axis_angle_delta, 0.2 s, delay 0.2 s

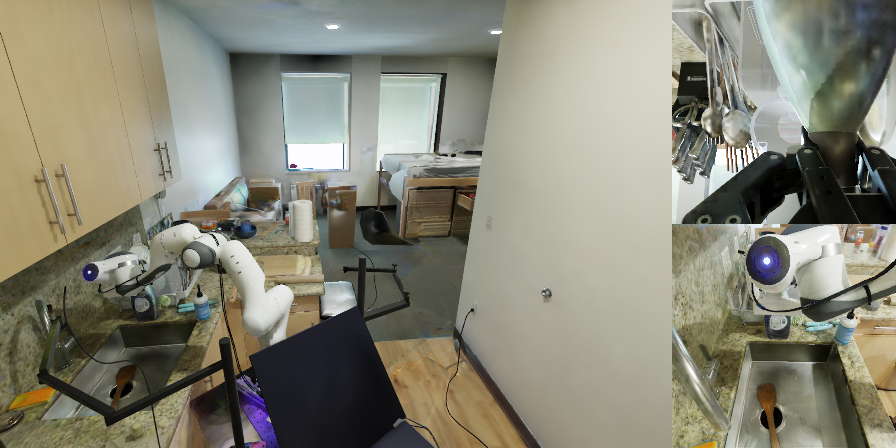R 727 300 405, 69 -53 -50, 61 79 0, 25. Camera -927 480 1156, 70 -62 -34, -66 -75 0

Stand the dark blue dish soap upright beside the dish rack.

position: 0.0 0.0 -0.2; rotation: 0.05 0.95 0.32 0.6; gripper: 6.5
